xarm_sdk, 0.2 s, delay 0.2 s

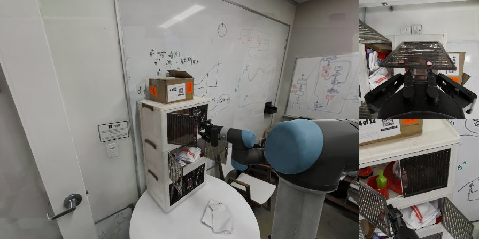R 627 29 694, 94 32 -9, 9 3 100, 34. Camera -17 497 1009, 84 -45 -31, -47 -88 -1
arm.set_servo_cartesian([627.2, 29.1, 693.8, 95.4, 0.0, 108.7])
arm.set_gripper_position(338)

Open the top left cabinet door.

arm.set_servo_cartesian([603.5, 59.3, 693.8, 95.4, 0.0, 106.7])
arm.set_gripper_position(337)
